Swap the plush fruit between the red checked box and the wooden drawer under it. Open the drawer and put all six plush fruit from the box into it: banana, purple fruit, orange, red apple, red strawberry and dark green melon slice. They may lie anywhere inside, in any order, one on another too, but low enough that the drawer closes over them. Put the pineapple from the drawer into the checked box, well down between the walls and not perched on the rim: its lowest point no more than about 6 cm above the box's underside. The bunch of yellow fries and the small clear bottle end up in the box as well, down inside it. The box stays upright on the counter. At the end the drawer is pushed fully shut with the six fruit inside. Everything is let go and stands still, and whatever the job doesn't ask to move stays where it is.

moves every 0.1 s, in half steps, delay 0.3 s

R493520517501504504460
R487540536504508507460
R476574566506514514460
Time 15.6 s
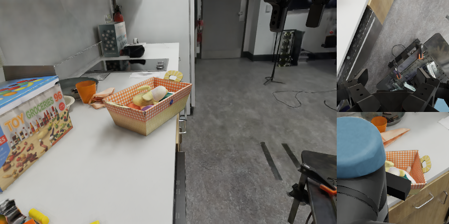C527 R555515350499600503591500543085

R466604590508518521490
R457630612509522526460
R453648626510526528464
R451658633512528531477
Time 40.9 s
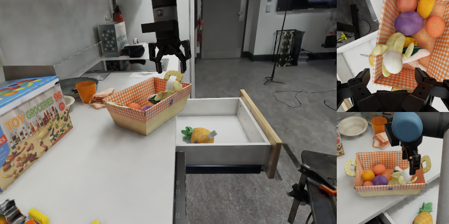C527 R499555426507599492409509541078

hold
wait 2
R493512496501500490482
R488524492503498478482
R490542491502498480482
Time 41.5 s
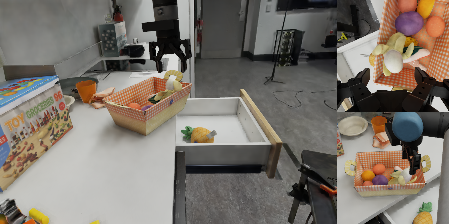C527 R500554426506599492409509541078

R496558493501498482490
R500564494501498490492
R504566495500498494500
R503554497
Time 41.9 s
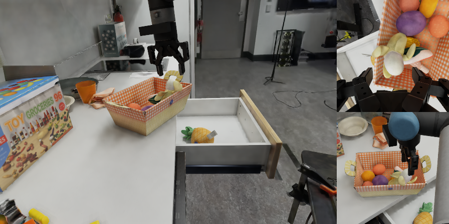C527 R499557425512599493410514541065

R503540497
R501528498501500498460
R500520500501500498460
R500514500501500498460
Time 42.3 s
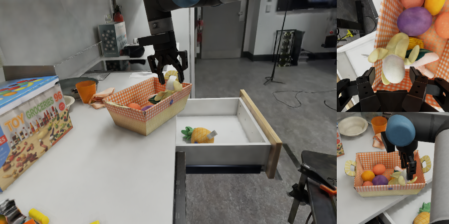C527 R500562425515599493410517540060

R500512500
R498508499500500500460
R498506499500500500463
R500504500500500500472
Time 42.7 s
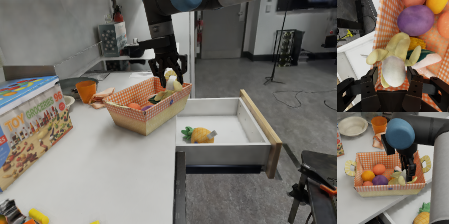C527 R500565425516599493410517540051

R500502500500500500472
R500500500500500500472
hold
hold
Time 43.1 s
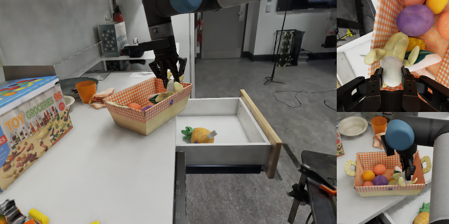C527 R500566425516599493410517540028

R496470501
R491442503
R487398509
R481360513499498502490
R512358541493488504490
R545364566488478507490
R588412594480468511490
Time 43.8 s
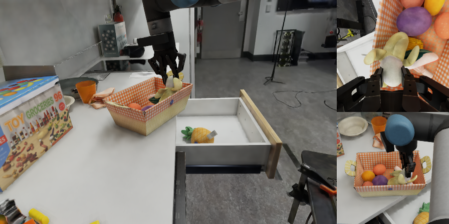C527 R499561425516598493410517540028

R624458613475460513490
R650496625473454515490
R665522632470452516490
R668546633469450518490
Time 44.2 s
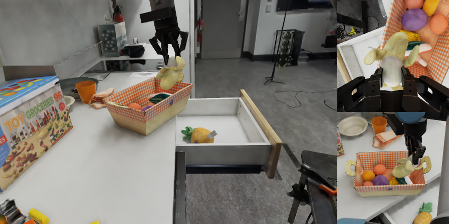C527 R503546432515598490407517533028

R668562633468450517490
R657592623470452516490
R647616614470452516490
R623648596474458515490
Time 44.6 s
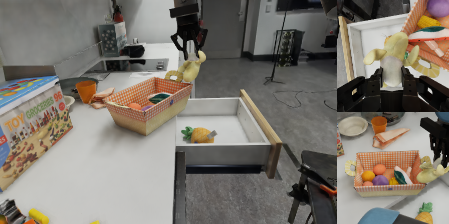C527 R521548447512597480402515512028

R603674580477462514490
R576696559480468511490
R556710542483472509490
R541714529485476508490
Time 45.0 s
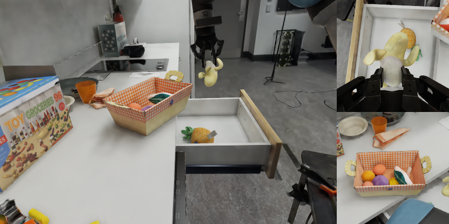C527 R539562461511595470401509491028

R533714523488480507490
R524692516490484505490
R519668512493488504490
R514640509495490503490
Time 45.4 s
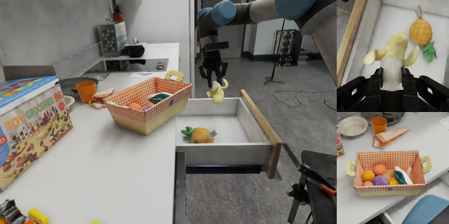C527 R546583466511593465402504479028

R510620507497494503490
R507600504
R505588504
R503562503499498502530
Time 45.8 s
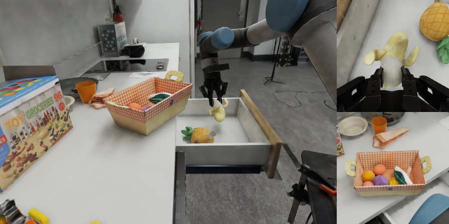C527 R548605468512592462404501473028

R503542503500500500530
R501524502500500500530
R502512501500500500530
R502506501500500500527
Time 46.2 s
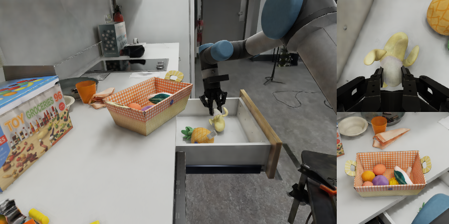C527 R549618468512591461404500471028

R502502501500500500513
hold
hold
hold
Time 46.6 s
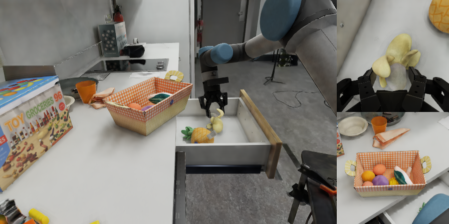C527 R549620468512591461404500471057

R498472512
R494446521
R484404524502508501500
R476370524502514499500
R461334505507532496500
R450308487512546495500
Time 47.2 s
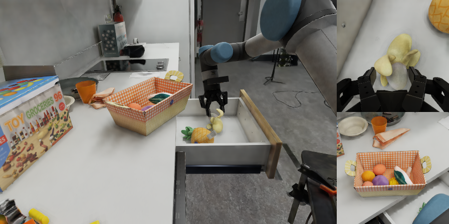C527 R549618469512591461404500471058

R438290469514558494500
R431280458517566493500
R424278447519574491500
R419278442519578491500
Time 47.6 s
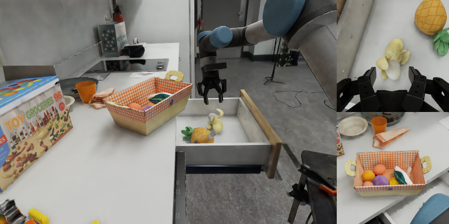C527 R546602470509592462402502482058

R408294432522588490500
R400312423524596489500
R392344417526604489500
R386374413527608487500
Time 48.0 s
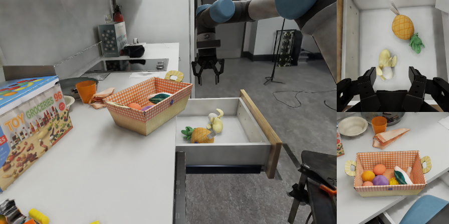C527 R538577465502594467401507511058

R383410410527610487500
R382438407527612487500
R382464406526612489500
R382484406526612489500
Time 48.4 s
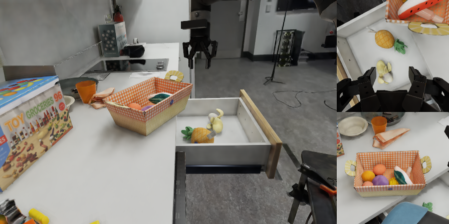C527 R525559456496597477415509551058

R382502406529612488500
R383514404529612488500
R388522407527608487500
R393524411526604489500
